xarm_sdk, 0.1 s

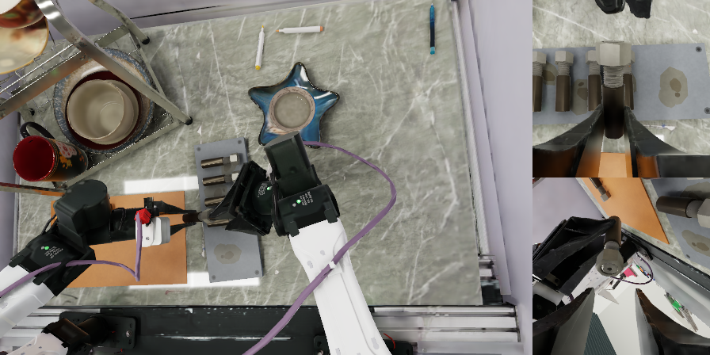R 285 -36 150, -6 82 -57, -44 -53 -72, 43. L 278 48 111, 12 -87 -49, -99 -13 -1, 20. Camera 304 -194 707, 10 15 -98, 3 -99 -14
right.set_servo_cartesian([284.8, -35.8, 149.7, -128.3, 23.2, -13.2])
right.set_gripper_position(418)
left.set_servo_cartesian([277.6, 48.3, 110.9, -178.6, -60.9, -83.9])
left.set_gripper_position(196)

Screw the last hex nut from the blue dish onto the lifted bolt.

right.set_servo_cartesian([281.7, -54.0, 160.2, -125.4, 9.6, -4.9])
right.set_gripper_position(423)
left.set_servo_cartesian([277.5, 48.3, 110.9, -178.6, -61.0, -83.9])
left.set_gripper_position(2)
